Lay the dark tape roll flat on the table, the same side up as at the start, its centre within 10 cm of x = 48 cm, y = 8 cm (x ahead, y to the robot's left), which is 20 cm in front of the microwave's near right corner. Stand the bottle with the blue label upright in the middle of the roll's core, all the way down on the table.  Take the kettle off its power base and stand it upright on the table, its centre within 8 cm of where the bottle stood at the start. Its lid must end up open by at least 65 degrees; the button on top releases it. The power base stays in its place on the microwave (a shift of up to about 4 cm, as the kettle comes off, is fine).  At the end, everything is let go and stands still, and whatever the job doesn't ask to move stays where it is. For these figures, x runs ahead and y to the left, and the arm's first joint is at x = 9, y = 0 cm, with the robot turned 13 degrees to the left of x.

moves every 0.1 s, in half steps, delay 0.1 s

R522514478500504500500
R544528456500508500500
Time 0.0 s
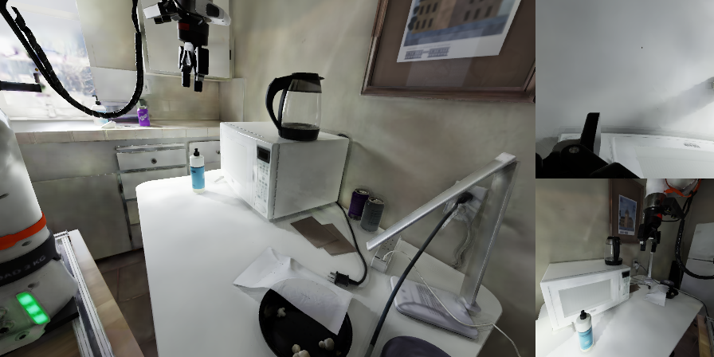C521 R446502415488599506440488579088e382438315

R572544428498514498500
R593556408498516496500
R600560397499516494500
R599562393499516494500
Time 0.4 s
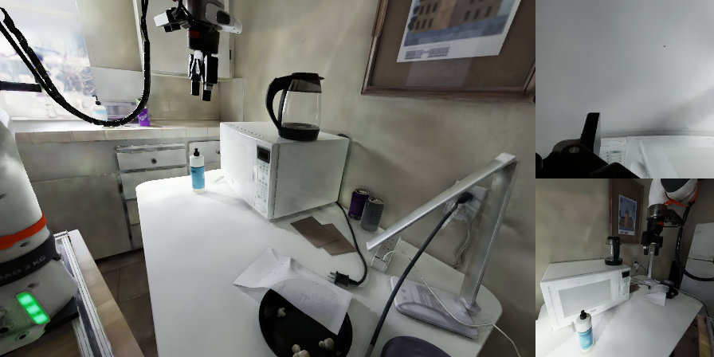C521 R458510404488599505447490584088e382438315

R597560393499516494500
R593558394499516494500
R593558396499514494500
R596560398499514494500
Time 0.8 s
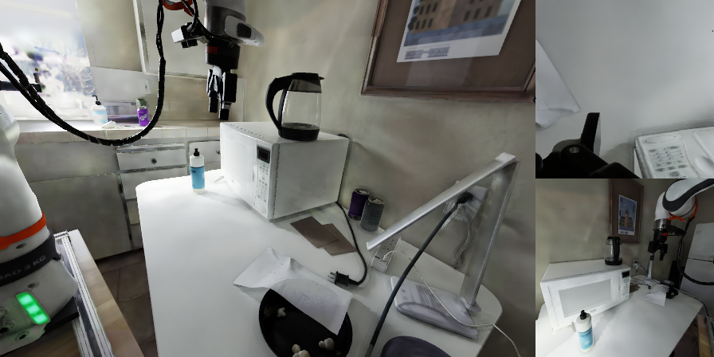C521 R473519388490599505455491589088e383438315

R600562399497516494500
R602564401497516494500
R604564401498516496500
R604564401498514496500
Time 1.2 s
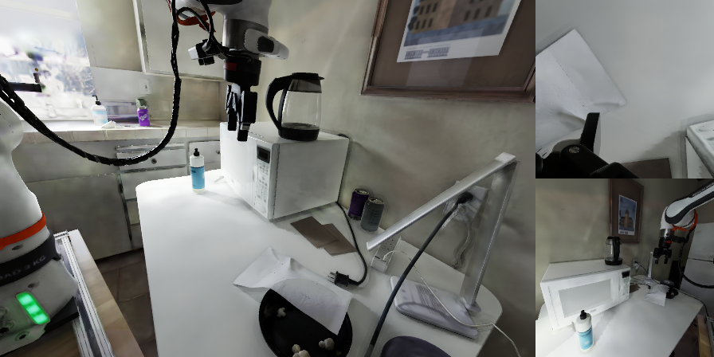C521 R487528373492600506464492593088e387438316

R606564401496514496500
R606564401496514496500
R608562400496516496500
R612558400494516497500
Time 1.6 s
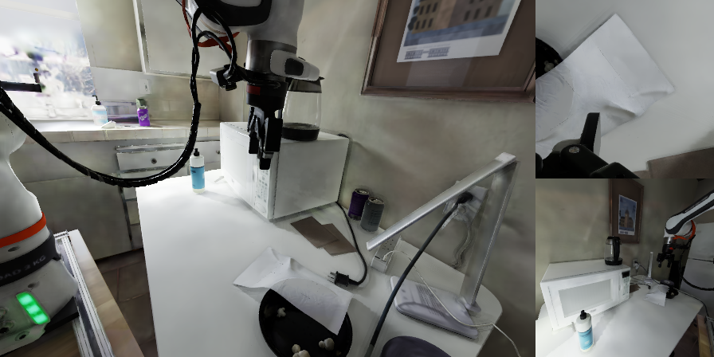C521 R500539358494600506473493596088e395437320

R616558398494516497500
R618558400494514497500
R618560400496514496500
R618560404498516498500
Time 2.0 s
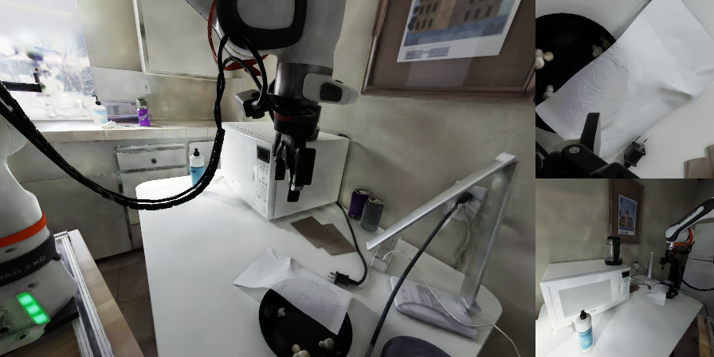C521 R515548342496600504482496598088e407438324

R618560404498516498500
R620562403498516498500
R622562403498516498500
R622564401496516496500
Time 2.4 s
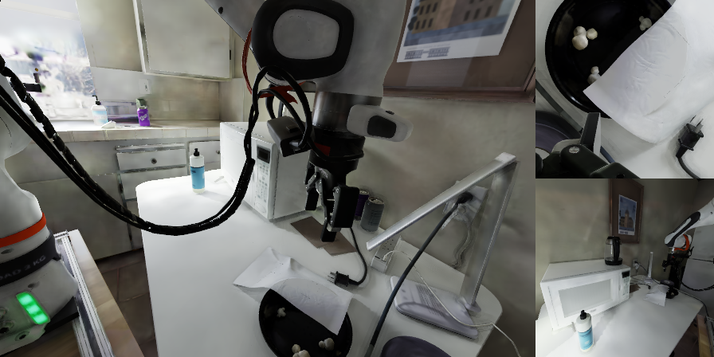C521 R529557327496600503491496600088e422443329

R624564401496516496500
R624564399496516496500
R624564399498516496500
R626564397498516496500
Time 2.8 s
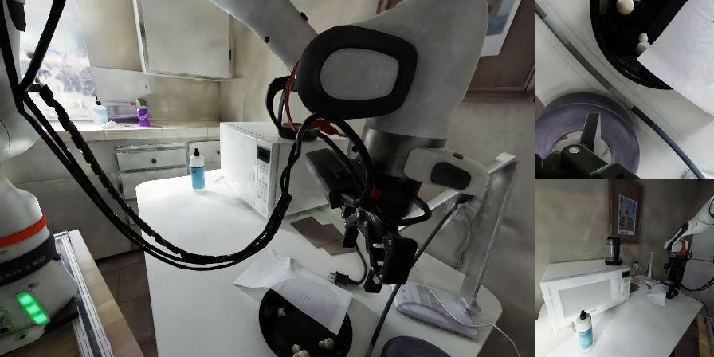C521 R544566312498600502501498600088e438451331

R626564397498516496500
R626564399498516498500
R617560410498514498500
R608554421500512500500
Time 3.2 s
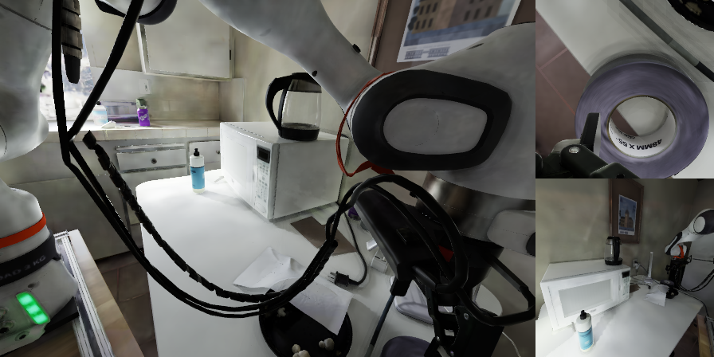C521 R559576296500600500511500599088e452464329

R578536451500506500500
R552518477
R532502497
R521492508
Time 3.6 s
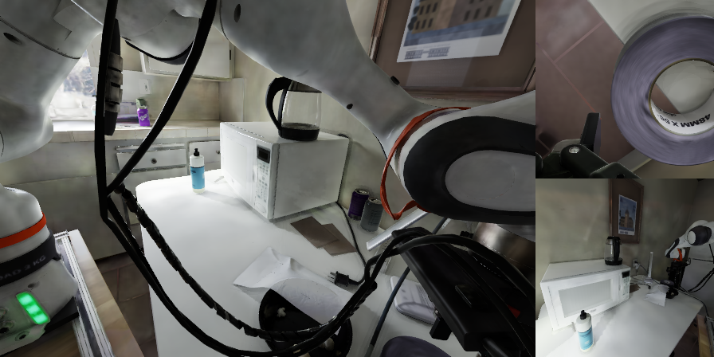C521 R567582289500600498514502599088e460473326

R513488509
R508490505
R506494501
R504498500
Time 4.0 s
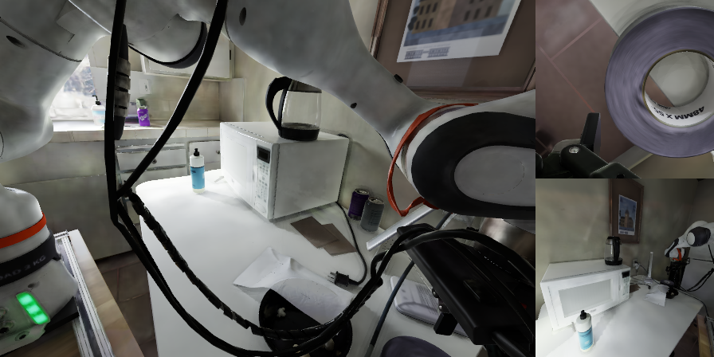C521 R568580290500600499514501599088e460474326

hold
hold
hold
hold
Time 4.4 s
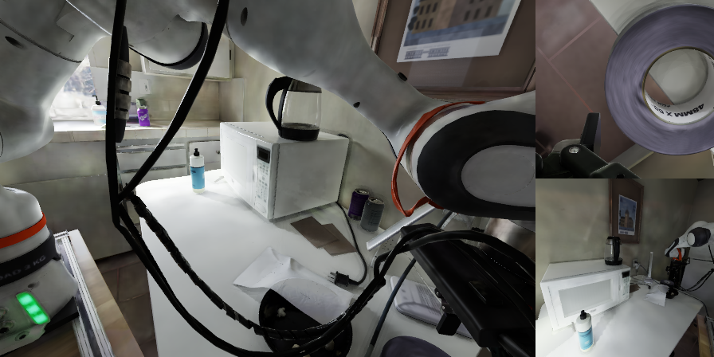C521 R569580290500600500514500599088e461475326

hold
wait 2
R503524490500500500495
R504550478500500500495
R509586463500500500491
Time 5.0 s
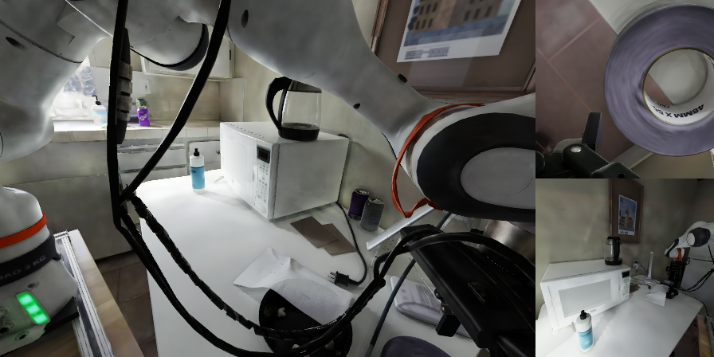C521 R568582290499600500514500599083e462477325

R516614452500500498494
R521622458498498496494
R521618468
R521596482498496496500
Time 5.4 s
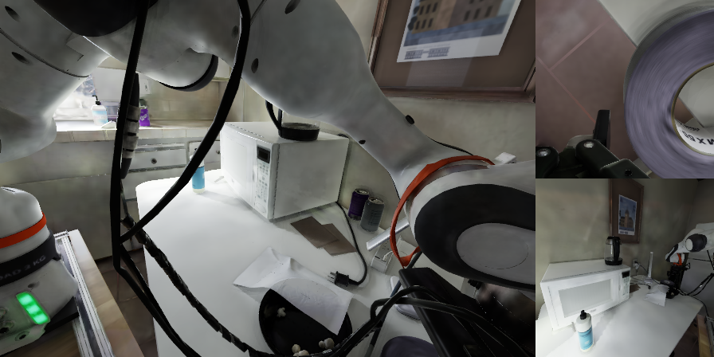C521 R568599284498600501516500599076e466484322

R519574492498494496500
R520550496500494496500
R518536496499494494500
R516524495499496494500
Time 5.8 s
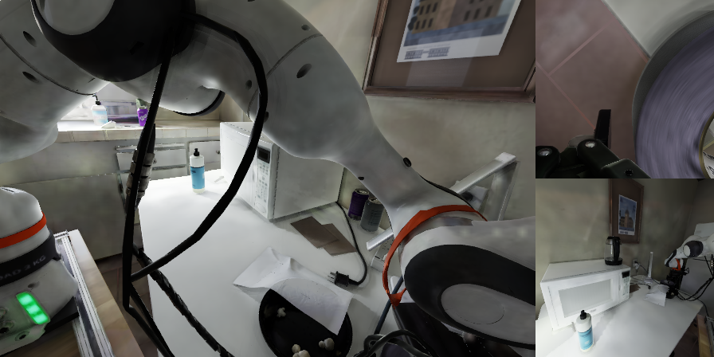C521 R569609284497600501516500599076e469491321

R513518493497496494500
R511512493497496494500
R512508495497496494500
R510504495500496496500
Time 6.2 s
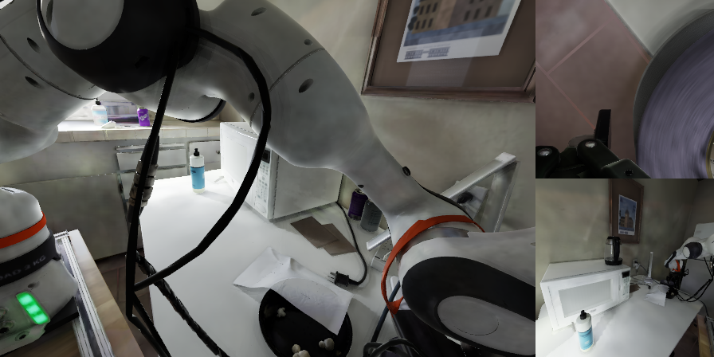C521 R569611284498600500516500599076e469493321

R510502495
R510502495
R508502495
R506502496500496496460
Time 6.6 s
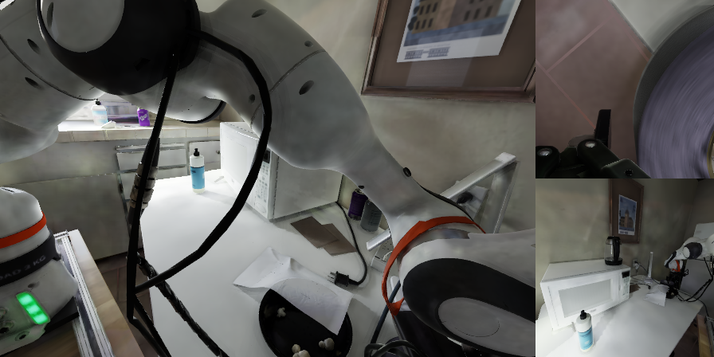C521 R570611284498600501515500599076e469494321

R504502498498498496460
R502502498498498498460
R498502500500500500460
R496500500500500500460
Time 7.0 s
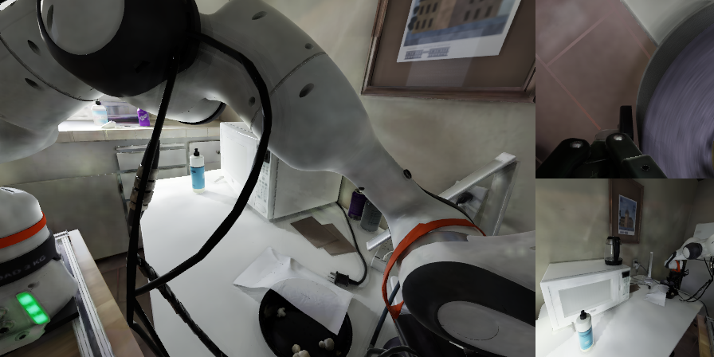C521 R571612283500600500514500599042e470494320

R498500502500500500460
R498498502500500500460
R498498502500500500460
R498498502
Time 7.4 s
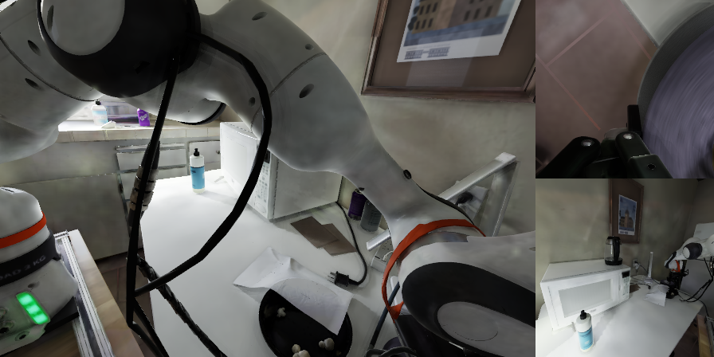C521 R571612283500600500514500599042e470494320

R498500502
R498498502
R498498502
R498498502
R498500502
R498500502
R498498502
R498500502
R498498500
R498498502
R498500502
R498500502
R498498502
R498500502
R498500502
R498500500
R496464500
R494428499
R492386499
R494346495
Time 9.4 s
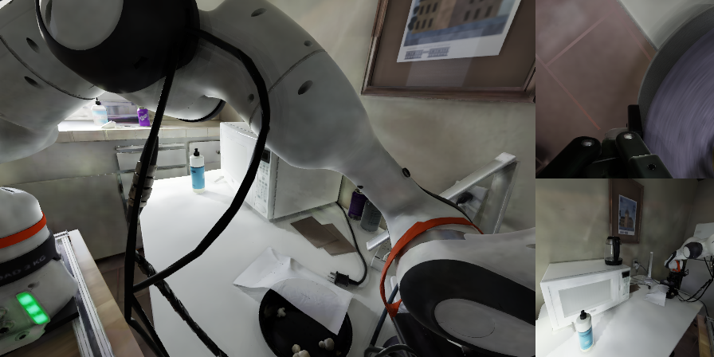C521 R571609284501600500514499599042e468490321

R476326506498494502490
R457322518498490502490
R424362553498478504490
R397404581500468504490
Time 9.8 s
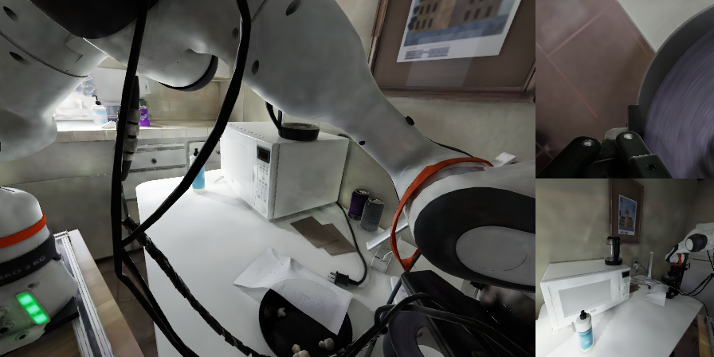C521 R569589287502600500510500600042e462478324

R376442601498460504490
R371464607498456502490
R371470607498456500490
R375468607500454498490
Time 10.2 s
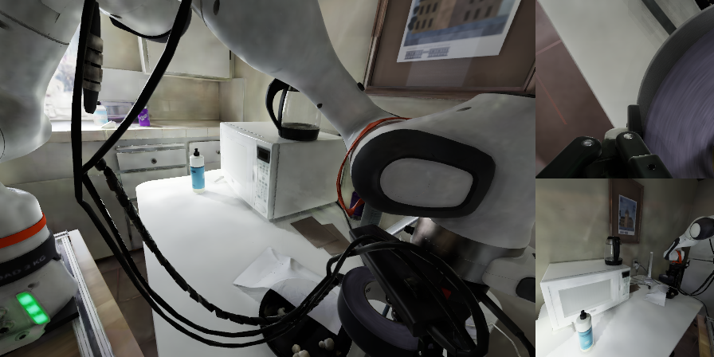C521 R552586305498600500489500599042e452464330

R380462603500454496490
R384456600500454496490
R388454598501456494490
R392454598501456494490
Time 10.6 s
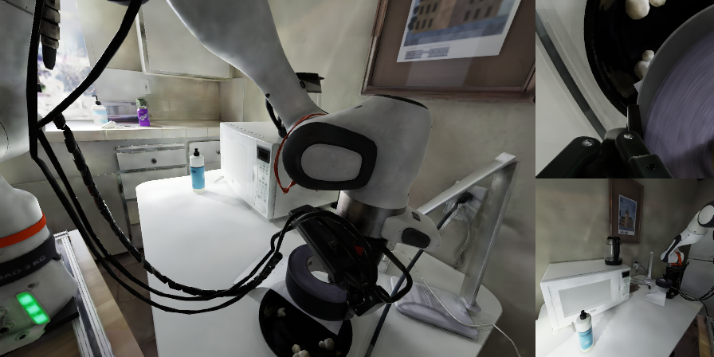C521 R534587324497600500466499594042e440453334

R396456597501456494490
R400458597501456494490
R404462599501458494490
R406466598501460492490
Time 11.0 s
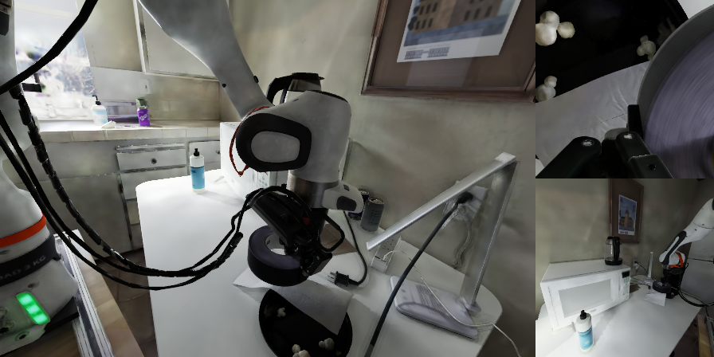C521 R516587342497600500446498584042e428446335

R410474596501466492490
R414482596501470492490
R418494595501478494490
R422504595499484494490
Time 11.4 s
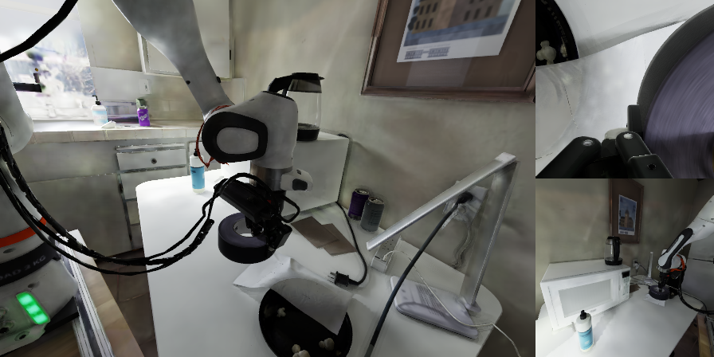C521 R498589358497600500431498572042e420443336

R426516597499492494490
R430526596499496494490
R438530594501502494490
R448536591501504494490
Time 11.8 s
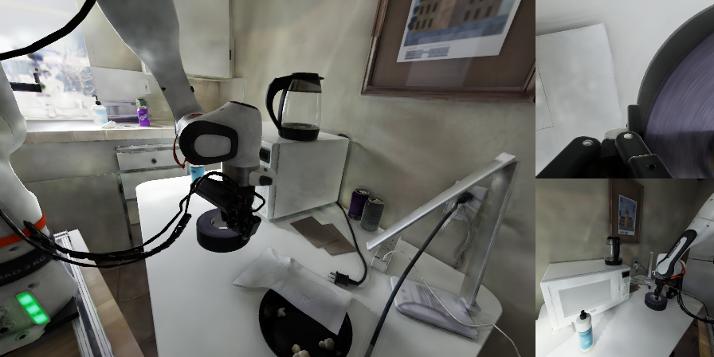C521 R481596374497600500426498568042e418442340

R463536579501506494490
R476534572499506494490
R495534557499506494490
R510534545499506494490
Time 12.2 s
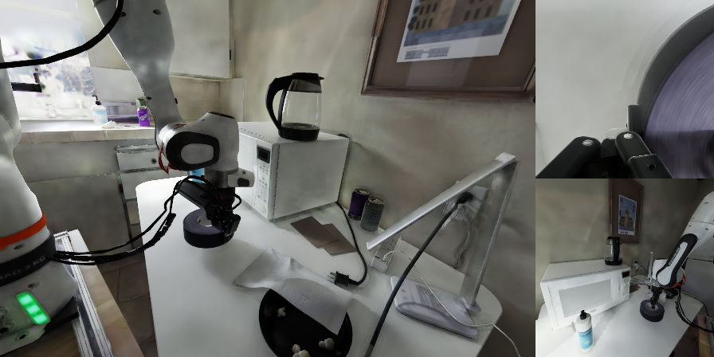C521 R470603384498600499426499567042e419444345

R525532530502506496490
R532530521502506496490
R540526517502506496490
R544520516502506496490
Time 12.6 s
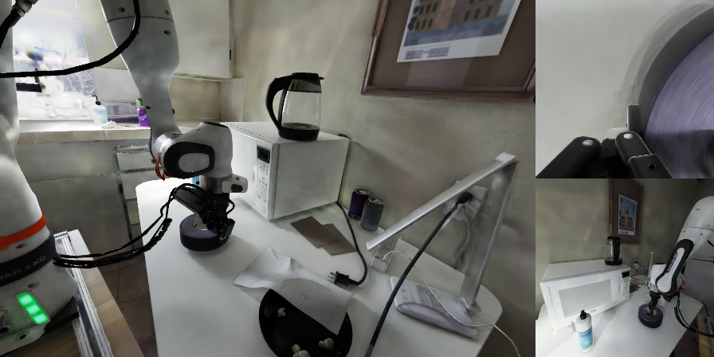C521 R467609386498600499426499567042e422447350

R544516518502506496490
R546510520502506496490
R544508520502506496490
R544504520502506496490
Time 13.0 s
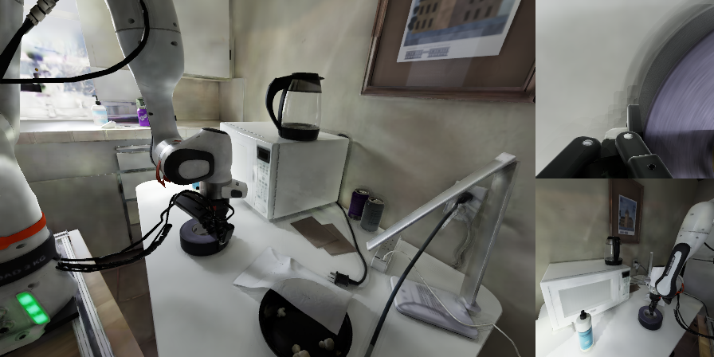C521 R468611385498600499426499567042e424448352

R544504520504506496490
R544504520504506496490
R544504520502506496490
R544504520502506496490
R544504520502506496540
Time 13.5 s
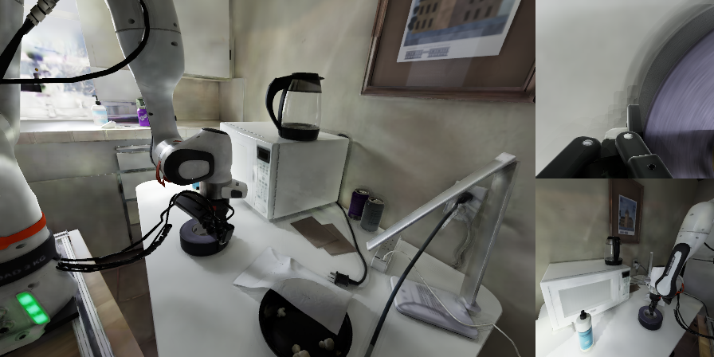C521 R468611385498600499426499567042e425449352

R544504520502506496540
R537502515502504498540
R522504504500504498538
R510504495500502500529
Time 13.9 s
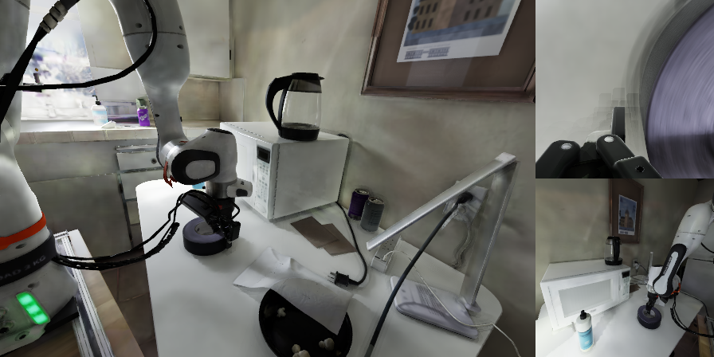C521 R473612388500600500428500569069e427450353

R500500496500500500519
R494498497500498500509
R488498495
R488498495
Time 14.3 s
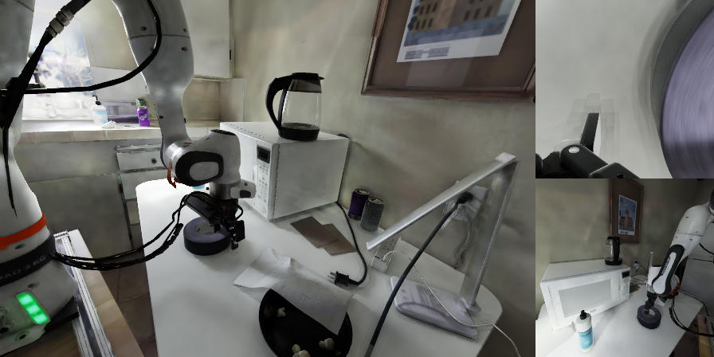C521 R475612389501600500428500570088e428451354

R488498495
R488498495
R490496495
R492496497
R496494498
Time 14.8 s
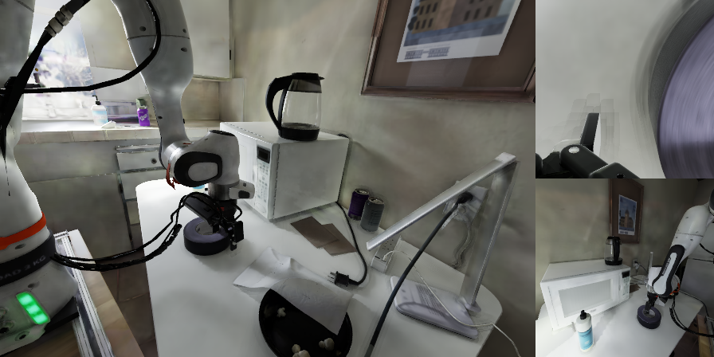C521 R473613388500600500428500569088e428451354

R498494500
R500492500
R500494500
hold
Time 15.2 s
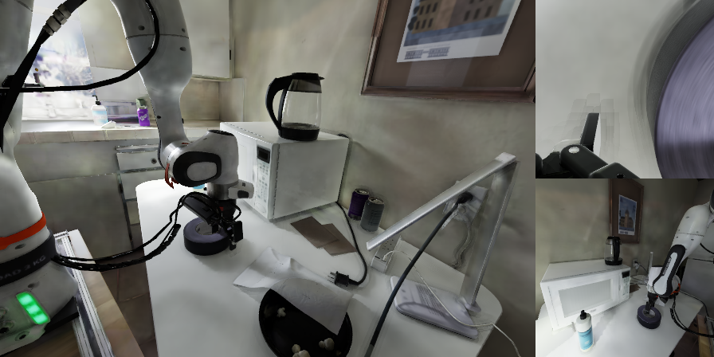C521 R473612388500600500428500569088e427450353

hold
hold
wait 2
R500466500
R500430500
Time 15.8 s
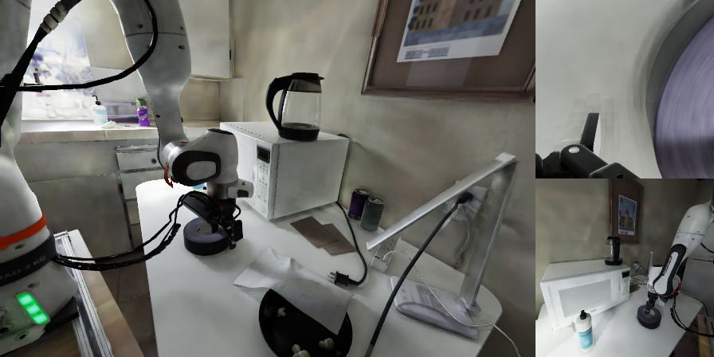C521 R473611388501600501428500569088e425449352

R493392511
R488362519
R470362551498498500500
R454374578498496500500
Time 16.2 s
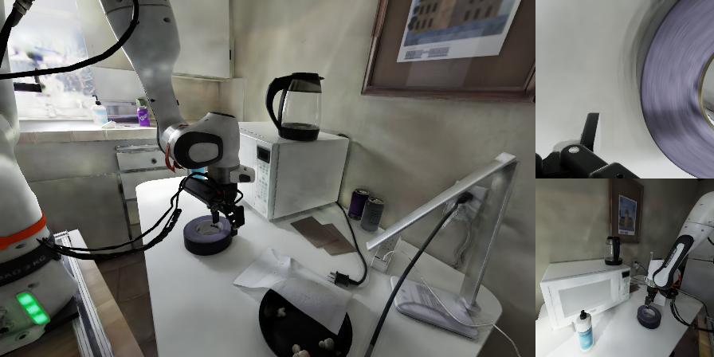C521 R473596392500600501426500567088e416443345

R441394603498494500500
R438410620498494502500
R442418625498494502500
R449422629498494502500
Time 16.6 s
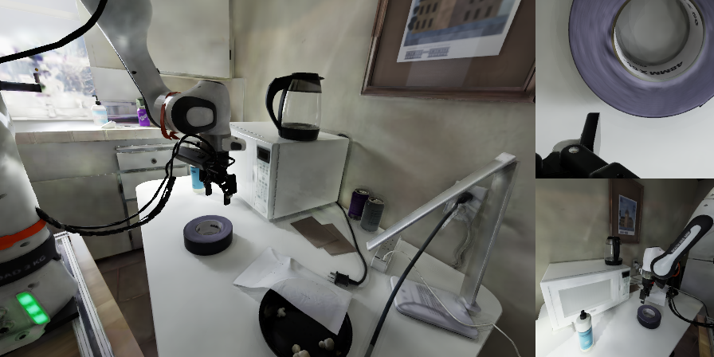C521 R463580408501600501422500562088e405439340

R451422631498496502500
R451422631496496502500
R451424633496496502500
R451424635496494502500
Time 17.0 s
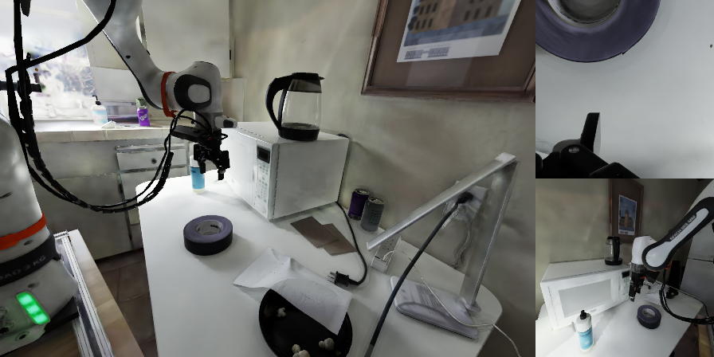C521 R455568427501600501418500558088e402439340

R451428637496494502500
R452432639496494504500
R454438642496494504500
R454442646494494504500
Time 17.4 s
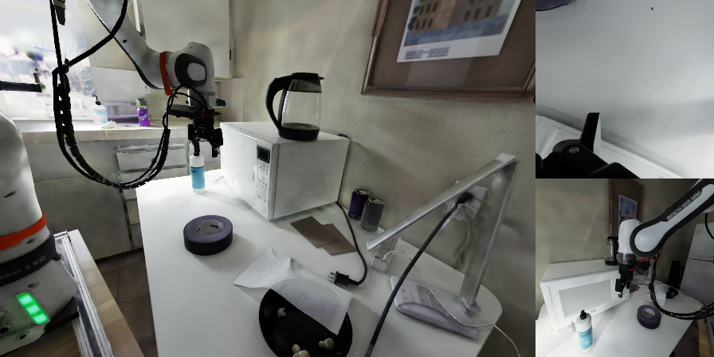C521 R446554445502600502415500552088e401440344

R453454653494496504500
R451466659494498503500
R448486665494500503500
R446502669494502504500
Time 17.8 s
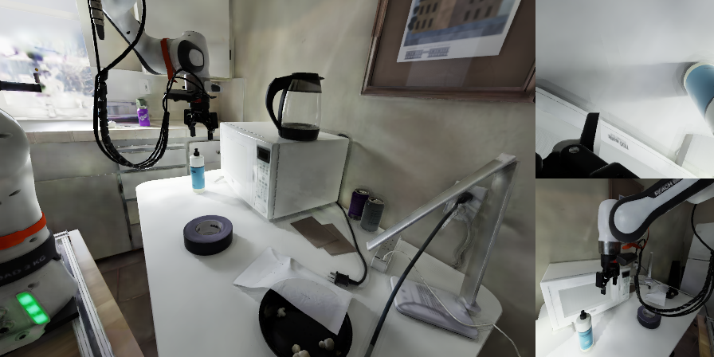C521 R437545465502600502412501548088e404443354

R449514661494504504500
R457522652494506504500
R475522610494506504500
R492522571494506504500
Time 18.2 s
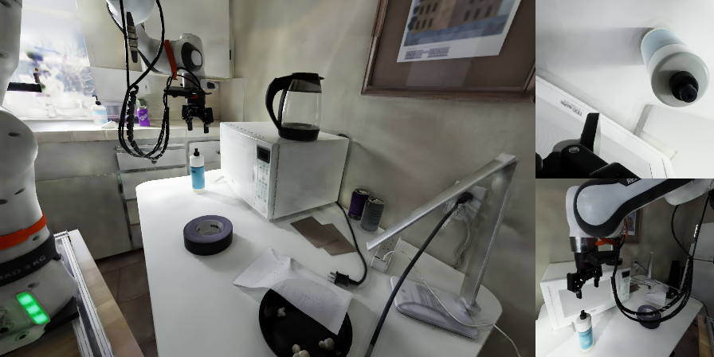C521 R428544484501600502412500547088e407449366

R503518540496506502500
R506514524496506502500
R503510516496506502500
R503510512496506502500
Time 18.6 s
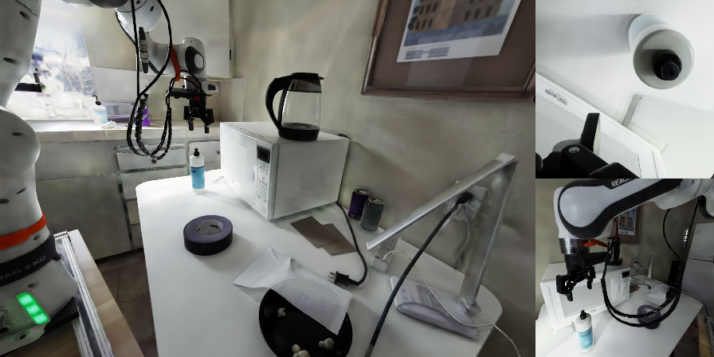C521 R429545488500600501412500548088e408453371

R501512512498506500500
R501510510
R499508506
R496502502
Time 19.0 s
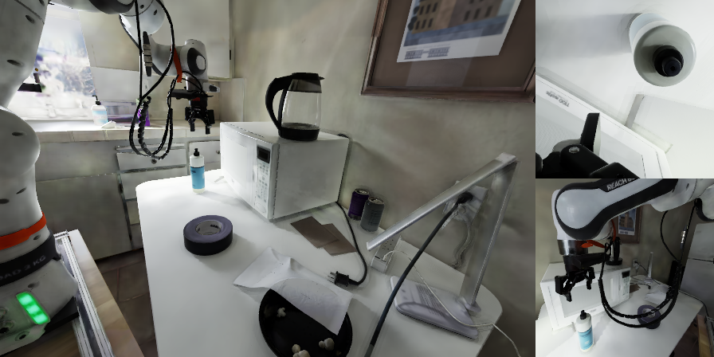C521 R429547489500600500414500550088e409454373

hold
R498496498
R500496496
R500498496
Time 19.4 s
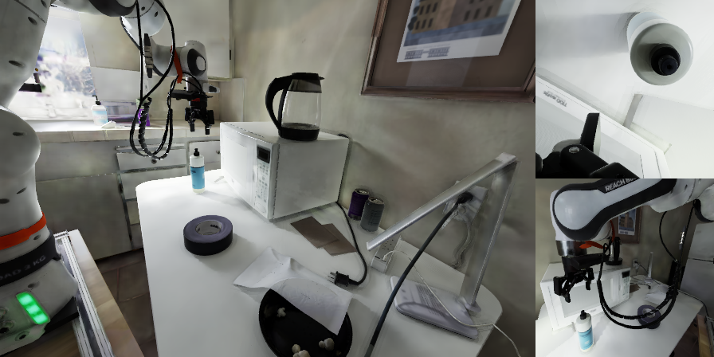C521 R429547490500600500414500550088e409455374

R502498496
R502498496
R502498496
R500498496
R500498496
R491524491
R483552485
R474586482
R471610486
R477616492
R488616497
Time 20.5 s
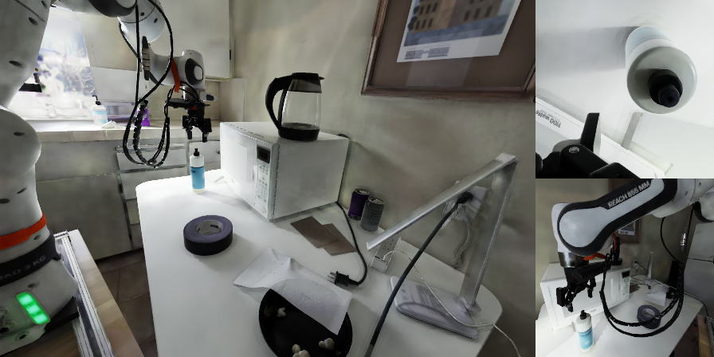C521 R425559486500600498414501550088e409455375

R496598504
R503582508
R503562510
R505548510
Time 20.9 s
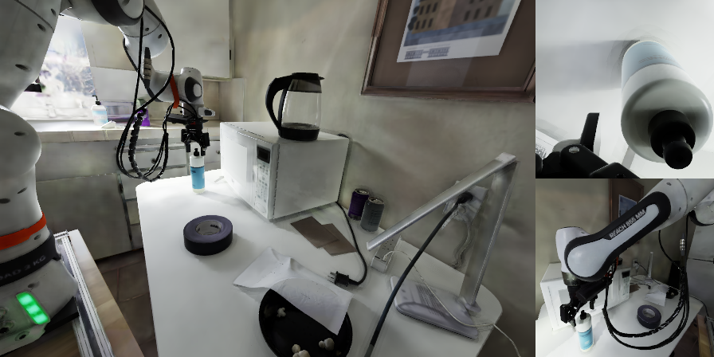C521 R424572486500600498413501550088e410458377

R503538510
R503532510
R503524510
R503518510
